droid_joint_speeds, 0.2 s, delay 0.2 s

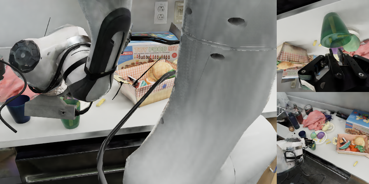R joints 24 -1 11 -143 -89 150 126, 482 274 306, 71 -9 -69, 17 98 5, 20. Camera -262 130 727, 86 -10 -49, -12 -99 0

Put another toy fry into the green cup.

[-0.06, 0.24, -0.16, 0.28, 1.23, -0.12, -1.04, 0.77]
